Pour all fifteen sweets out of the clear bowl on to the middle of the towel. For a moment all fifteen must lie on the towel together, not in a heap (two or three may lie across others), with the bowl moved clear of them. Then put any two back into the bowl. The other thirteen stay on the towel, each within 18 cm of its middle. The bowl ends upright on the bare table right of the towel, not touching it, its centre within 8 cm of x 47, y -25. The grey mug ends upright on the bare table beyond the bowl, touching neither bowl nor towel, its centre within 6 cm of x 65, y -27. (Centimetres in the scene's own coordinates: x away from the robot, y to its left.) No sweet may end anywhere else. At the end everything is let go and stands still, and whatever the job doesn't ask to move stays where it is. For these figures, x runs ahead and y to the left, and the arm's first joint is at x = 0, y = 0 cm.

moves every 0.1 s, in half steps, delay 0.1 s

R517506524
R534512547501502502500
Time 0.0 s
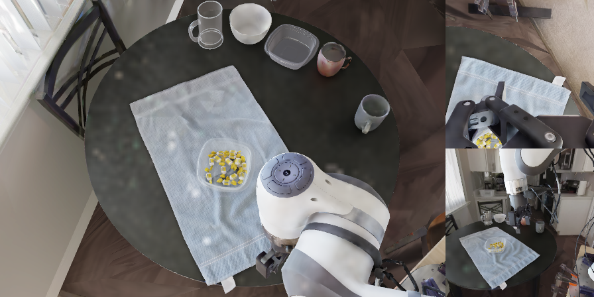C563 R536697290516598491426506433085e626592243

R536512550
R547514565502502503493
R551514572505500504493
R556514578505500504495
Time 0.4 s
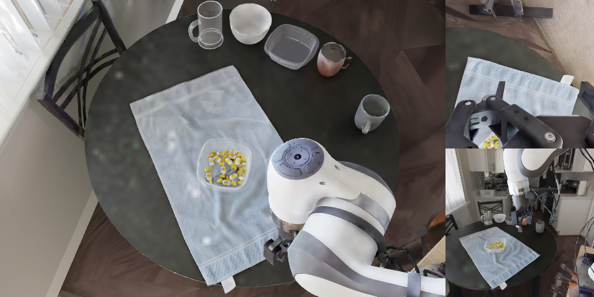C563 R541700297516598490425505434081e626592244

R548510564
R551508564505500504500
R552510566505500504500
R558512574505500504500
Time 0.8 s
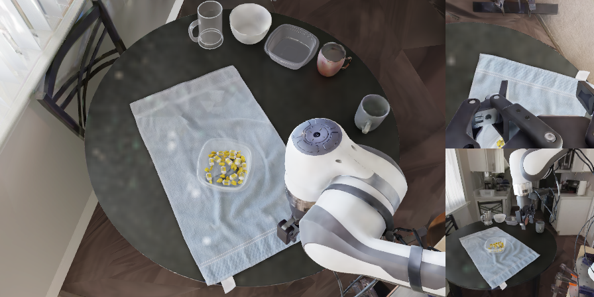C563 R548702307514598490424505435078e626592245

R550508563505500504500
R551510564505500504492
R552512569505500504492
R556514575505500504493
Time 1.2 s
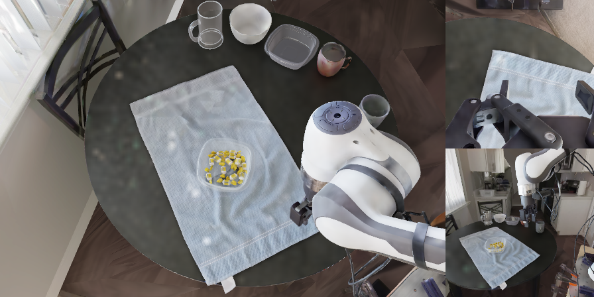C563 R555704316512599491423504437074e627592246

R547512565
R548516567504500502500
R548518571
R554520579506500501500
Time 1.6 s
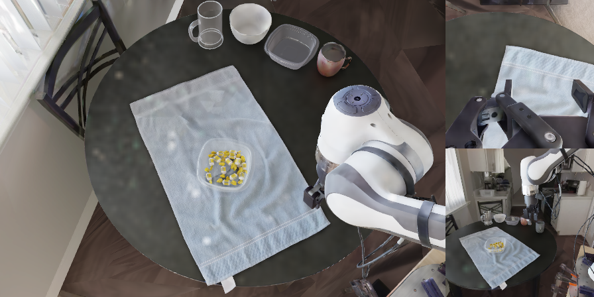C563 R562706326511599492422503438070e627592248

R545516566
R546516571504500502493
R545514573504500502493
R552514583504500502494
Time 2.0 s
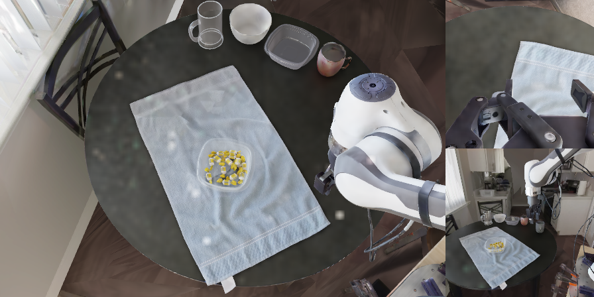C563 R570709335509599493420503439065e626592251

R542512573
R543512577
R544512582503500500500
R550514590
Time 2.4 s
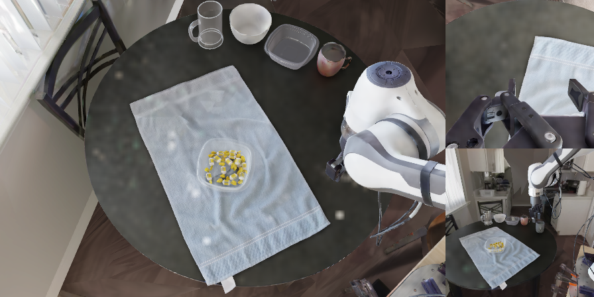C563 R578712345508600494419502441062e625592256

R542510579
R543512580503500500492
R543512585503500500492
R550514590504500502494
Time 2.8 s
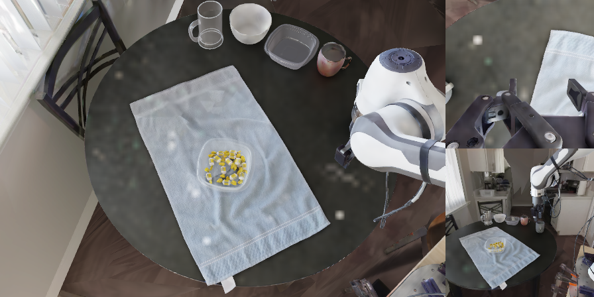C563 R584714353507600494419502442057e624593261

R542512579
R543514580504500502500
R542514583
R546516588502502503500
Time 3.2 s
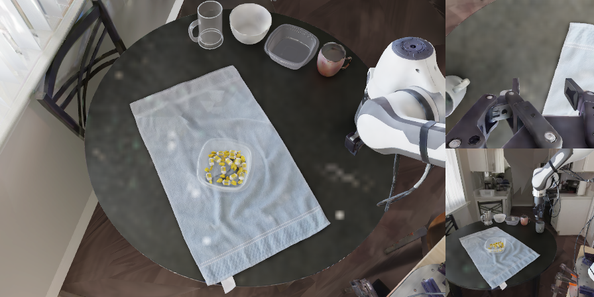C563 R592716363506600496418503443054e622594267

R538512576
R537516579502502503493
R539518582502502503493
R542520590503502505494
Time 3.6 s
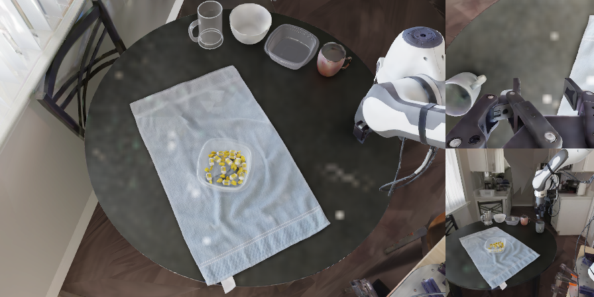C563 R599718373506600496417503444050e621596273

R536516578
R538518581
R541520584501500504500
R546522592502502506500
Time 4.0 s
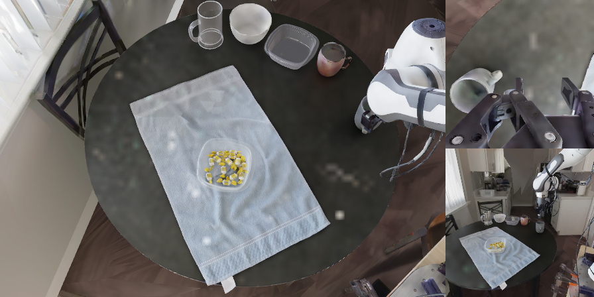C563 R605721382505600497416502445047e620599280

R538520581
R541524581502502503495
R541526584502500503495
R544528592
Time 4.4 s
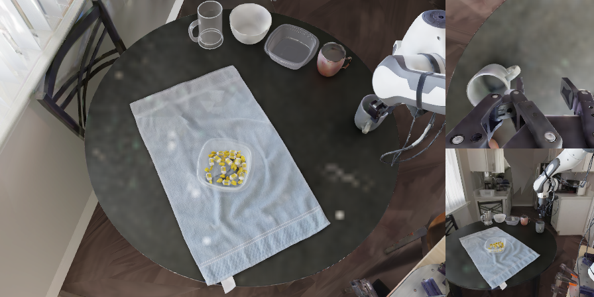C563 R613725392503600497415501447042e619604289

R537524579502500503500
R538530581
R539534582502502503500
R542536586
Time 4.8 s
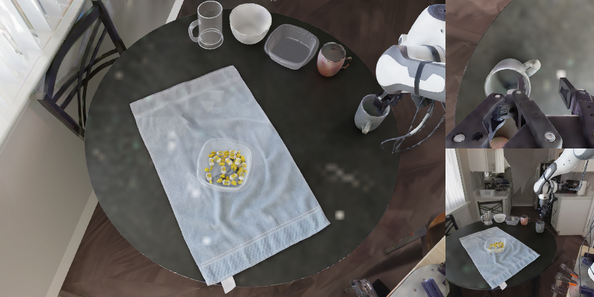C563 R620730402503600498415501448042e619609297

R538530576
R534528572
R527524565501500504500
R521520556
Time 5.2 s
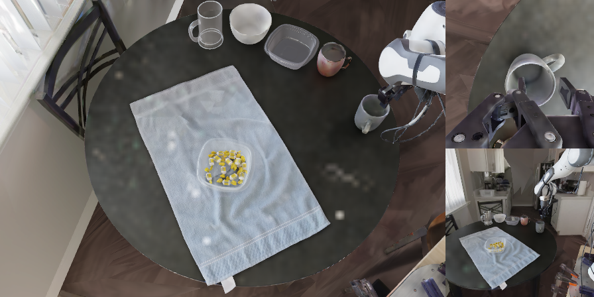C563 R625734409503600499414502449042e620614304

R516516550
R513512542
R508508536
R505506531
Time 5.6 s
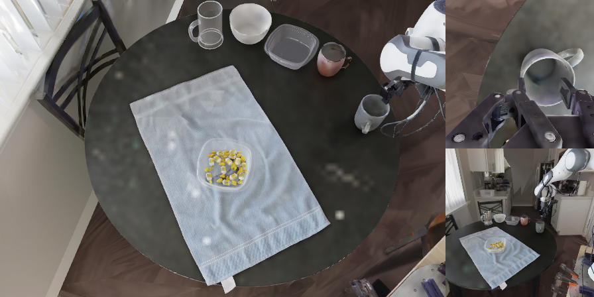C563 R629738415503600500414502449042e621619308

R504504529
R504504526
R504504526499498506500
R504502522499500506500
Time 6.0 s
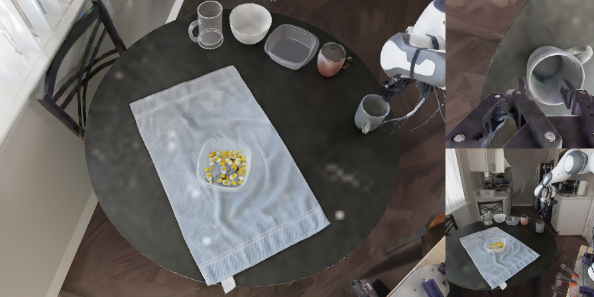C563 R630739417503600500414502449042e621621310

R500498517
R498496514
R494494512
R495494511
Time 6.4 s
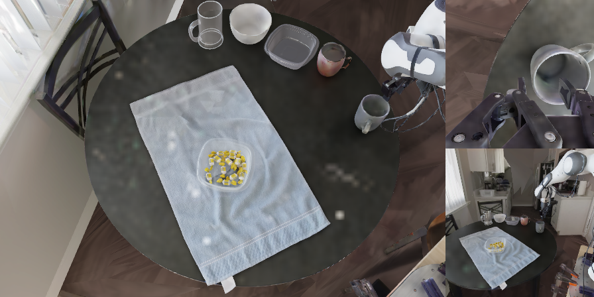C563 R631740419502600500414502450042e622623311

R494494509
R497494510
R499498506
hold
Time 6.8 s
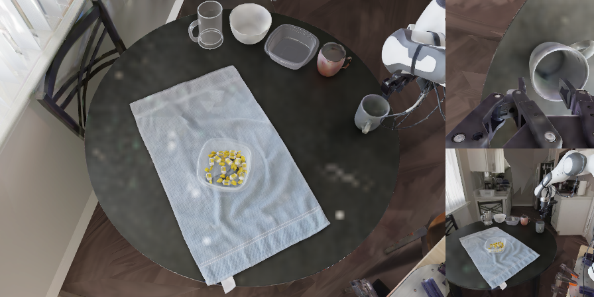C563 R631739420501600499414500449042e622623312

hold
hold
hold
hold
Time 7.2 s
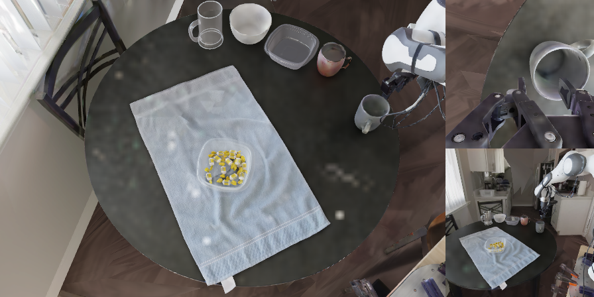C563 R631740420500600499414500449042e622624312

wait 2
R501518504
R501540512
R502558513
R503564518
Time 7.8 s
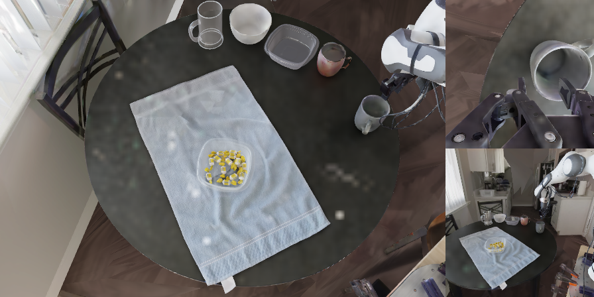C563 R631742420500600498414499449042e622625313

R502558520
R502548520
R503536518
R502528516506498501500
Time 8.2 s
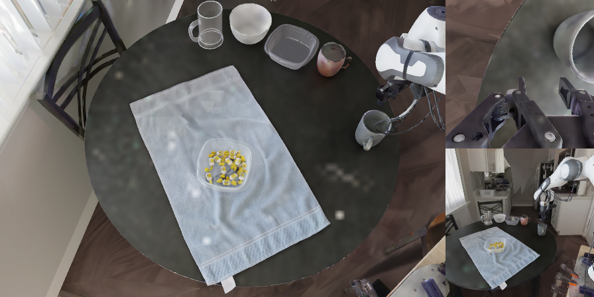C563 R631750420500600497414498449042e622630316

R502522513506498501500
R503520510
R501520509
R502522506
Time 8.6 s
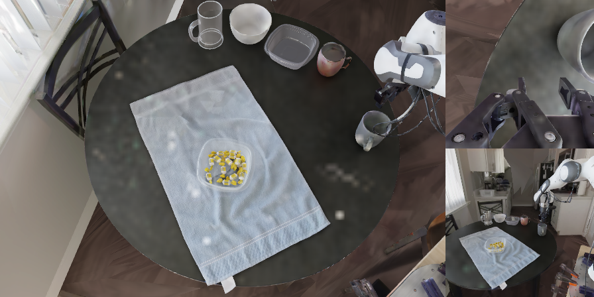C563 R631754420500600497414498449042e622632318

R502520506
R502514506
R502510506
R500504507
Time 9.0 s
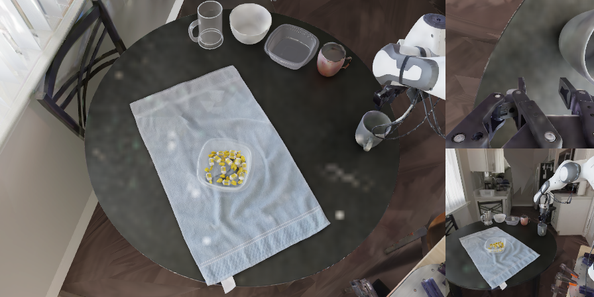C563 R631756420500600497414498448042e622633318

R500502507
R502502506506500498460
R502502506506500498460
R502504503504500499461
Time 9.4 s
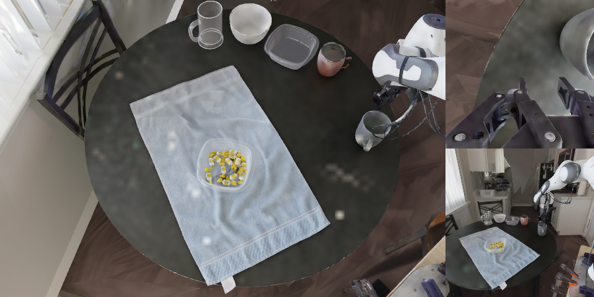C563 R631756421500600499414499448030e622633318

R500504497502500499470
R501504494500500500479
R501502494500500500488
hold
